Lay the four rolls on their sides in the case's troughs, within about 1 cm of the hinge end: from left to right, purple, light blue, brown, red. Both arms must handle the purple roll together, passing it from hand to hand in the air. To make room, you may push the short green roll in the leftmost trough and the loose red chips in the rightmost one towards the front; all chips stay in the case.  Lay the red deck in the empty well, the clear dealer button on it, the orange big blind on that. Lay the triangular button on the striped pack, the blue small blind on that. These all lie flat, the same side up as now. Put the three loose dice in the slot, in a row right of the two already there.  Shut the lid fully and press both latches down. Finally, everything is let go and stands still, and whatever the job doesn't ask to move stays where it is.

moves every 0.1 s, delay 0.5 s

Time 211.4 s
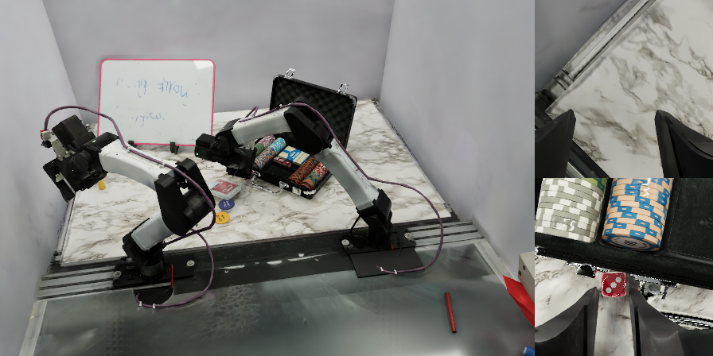C539 R485727539528564571594498466023 L376692475438566542557501582061

R498499502501501501500
R499499504
R499499504
R501500503
R501500502
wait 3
R501500500501501500494
R501500500500501500494
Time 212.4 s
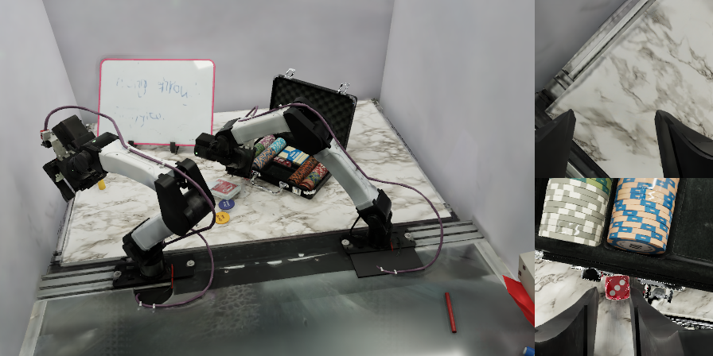C539 R484727540528564571594498465023 L376692475438566542557501582061

R501500500500501500488
R501499500500501500490
R501499500500501500490
R501499500500501500494
R501499500500501500494
R501500500500500500494
R502500500500500499504
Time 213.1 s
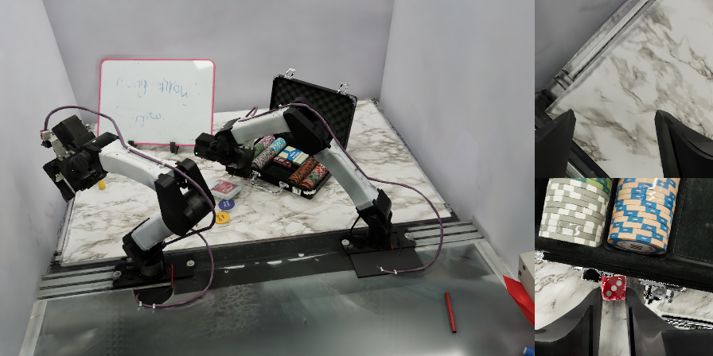C539 R484727540528564571594498465017 L376692475438566542557501582061

hold
hold
R501498497
R500495495
R499489494
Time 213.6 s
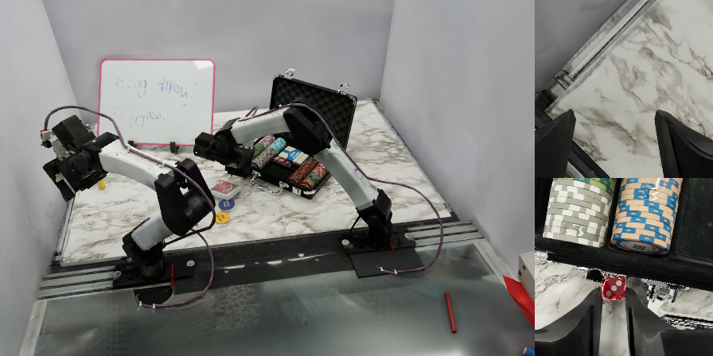C539 R484727540528564571593499464017 L376692475438566542557501582061

R497482494
R498474496501499501500
R499468496501497501500
R504466497501492501500
R508460500501488501500
R514459503502481502500
R516463507502476502500
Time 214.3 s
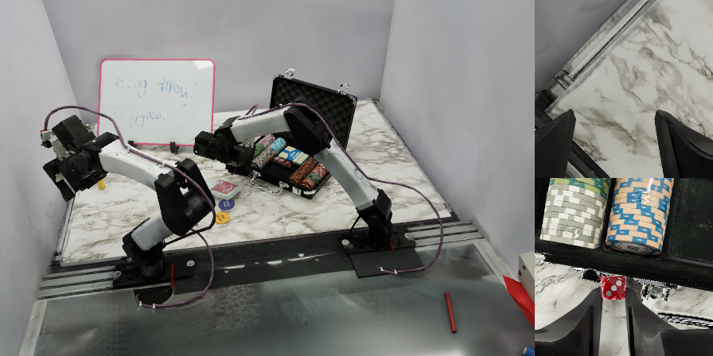C539 R484725540529564571593498463017 L376692475438566542557501582061

R517472512502472503500
R512477515502470504500
R507480515502468505500
R503479513502466505500
R501479512503465506500
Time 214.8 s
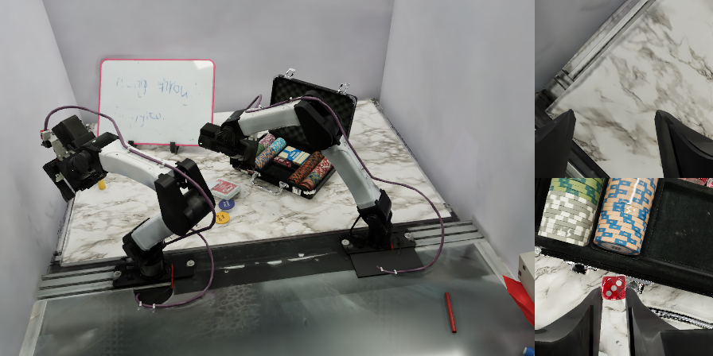C539 R489718538524565572596495473017 L376692475438566542557501582061

R502479512503465506500
R503481512504464506500
R502482511504464507500
R502485510504463507500
R502487509505463507500
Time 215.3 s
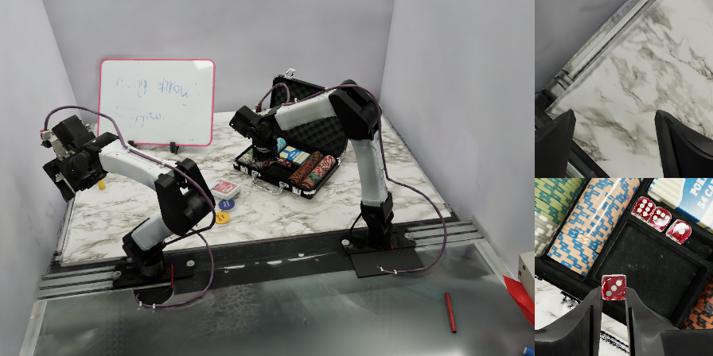C539 R501714542503568574600493502017 L376692475438566542557501582061

R502488508505462507500
R502489507506462507500
R502488507506461507500
R502487506507461507500
R501488505508462507500
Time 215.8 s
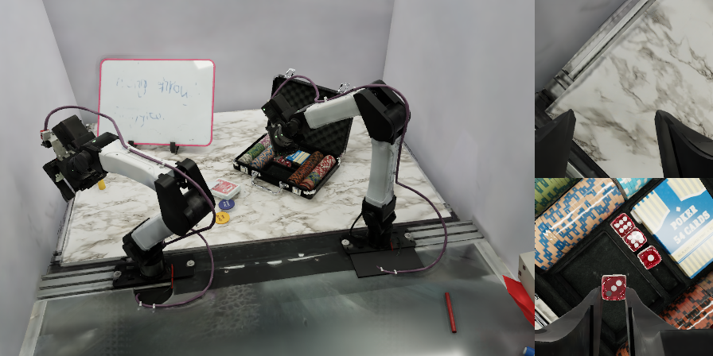C539 R511713546479571568594496533017 L376692475438566542557501582061

R500490503508463507500
R494490499508471507500
R491495497507475506500
R490500496506479506500
R491503496505482505500
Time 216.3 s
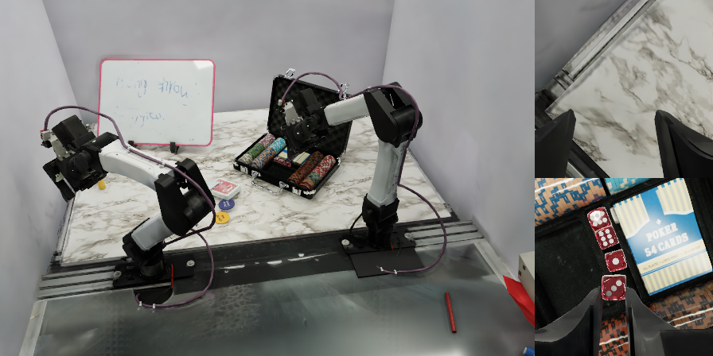C539 R520714550457573554579500562017 L376692475438566542557501582061

R492506497504486505500
R491506498504489504500
R489505498505491505500
R488504500506492505500
R488504501506493505500
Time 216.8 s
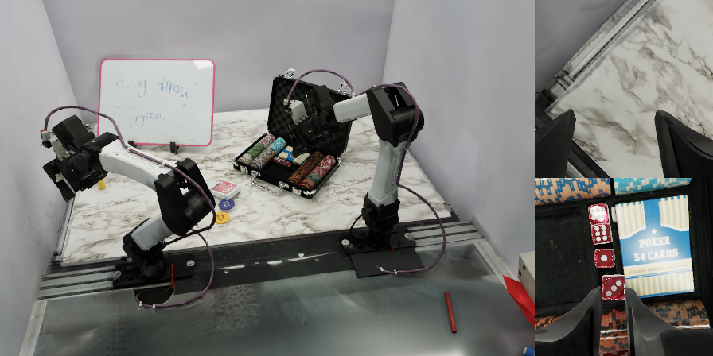C539 R522714551443570544562501578017 L376692475438566542557501582061

R488500502506493506500
R488497503506493506500
R488494502506493506500
R489493502506493506500
R489494502506494505500
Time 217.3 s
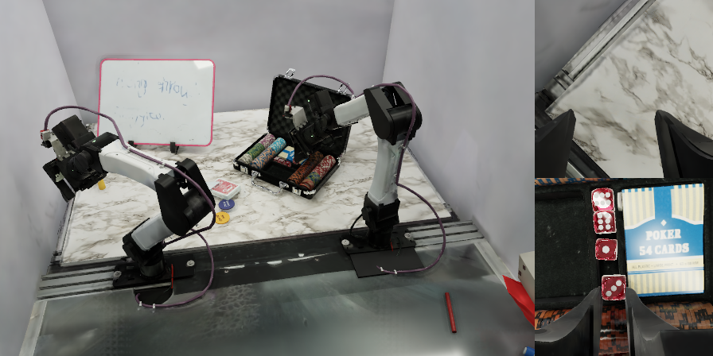C539 R523719550442571540558502581017 L376692475438566542557501582061

R489494502506494505500
R490494502505495505500
R492494502504496504500
R494494502503497503500
R497497501
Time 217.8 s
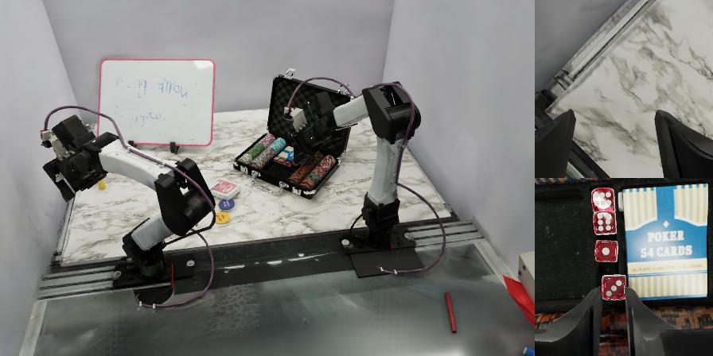C539 R523720550441570540557502582017 L376692475438566542557501582061

hold
hold
hold
hold
R503501498
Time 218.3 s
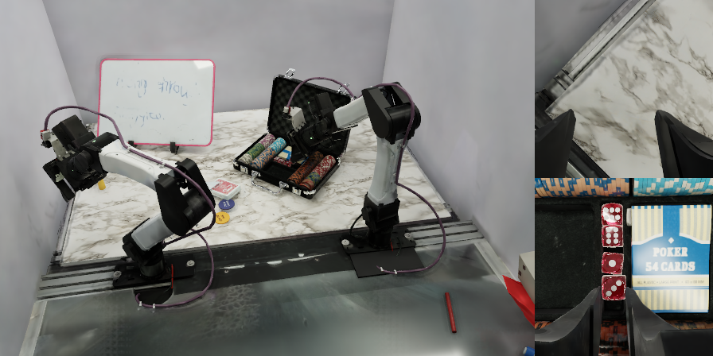C539 R520719550436566539553501585017 L376692475438566542557501582061

R505501496499501499500
R505501497
R504499498
R503496500
R503496500
R503496500
R503496500
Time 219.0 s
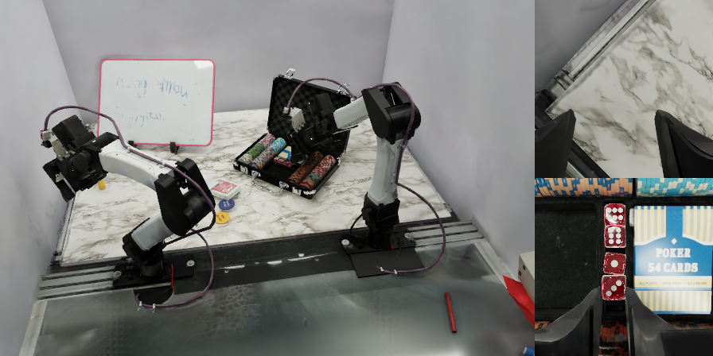C539 R520719550435566539553501585017 L376692475438566542557501582061

R503497500
R502498500
R502500499
R501502499
hold
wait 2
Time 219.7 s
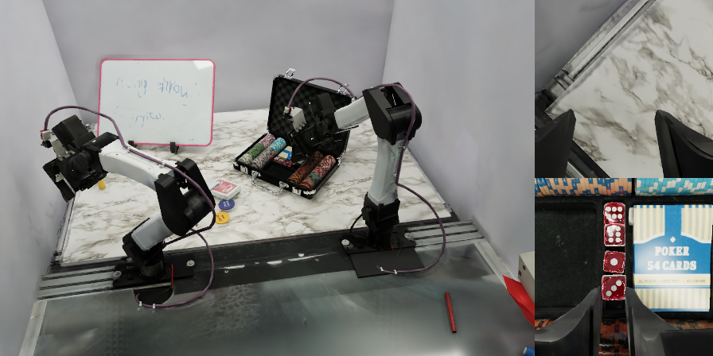C539 R521718550435565540553501585017 L376692475438566542557501582061

hold
R501500501
R501500502
R501500502
R501500502
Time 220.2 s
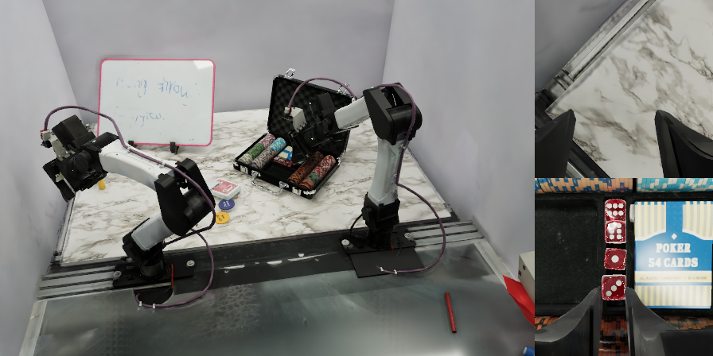C539 R521719550436566539553501585017 L376692475438566542557501582061

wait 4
R500503500499501500500
R500506500
R500509499498501499500
R500512498497500499500
R497512500497500499500
R494510502497499499500
R494506502
R492505504
R492505504
R491505504499499500500
R492505502
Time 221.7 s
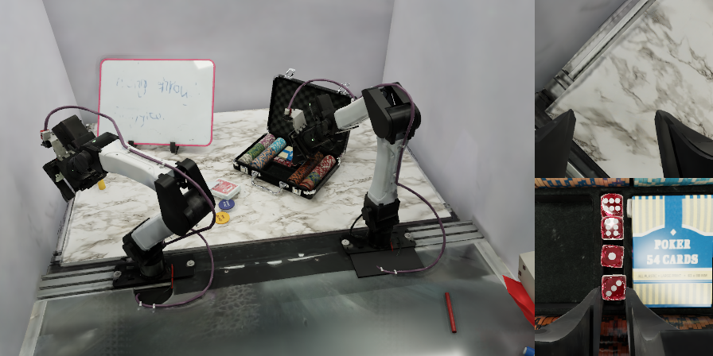C539 R522720550437567539554502584017 L376692475438566542557501582061

R493505499
R495505498
R496505497
R496505497
R496505497
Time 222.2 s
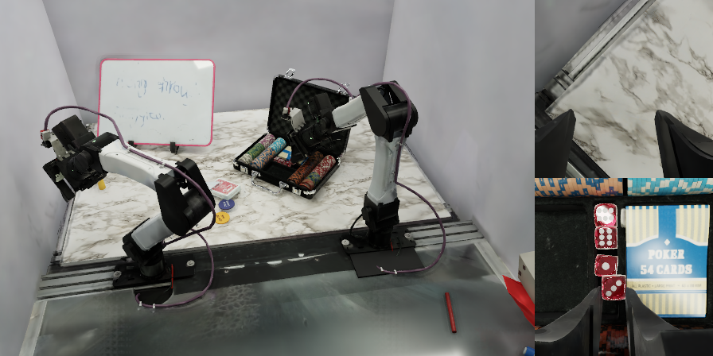C539 R521720552437567539554502584017 L376692475438566542557501582061

R496505497
R496505497
R496505497
R496505497
R497505497
R498505496
R500505496
R501505495497500499500
R501505495497500499500
R501505495497500499500
R501499496497500499500
